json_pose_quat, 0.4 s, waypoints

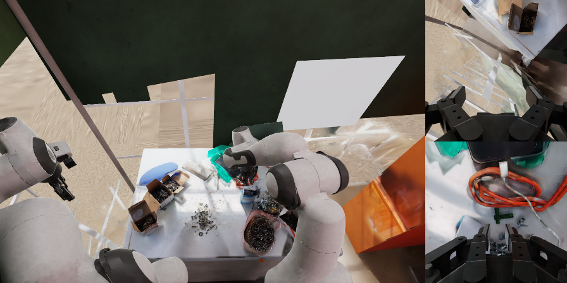R 490 -171 62, -33 -21 -92, 55 -84 -1, 22. L 300 549 388, 0 0 -100, -77 -64 0, 85. Camera -90 60 1120, 63 -3 -77, -3 -100 2
{"right": {"position": [0.490, -0.171, 0.062], "rotation": [0.054, 0.938, 0.282, -0.194], "gripper": 0.022}, "left": {"position": [0.300, 0.549, 0.388], "rotation": [0.002, 0.905, -0.426, -0.001], "gripper": 0.085}}

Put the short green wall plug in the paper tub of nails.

{"right": {"position": [0.491, -0.170, 0.042], "rotation": [0.055, 0.937, 0.286, -0.193]}}
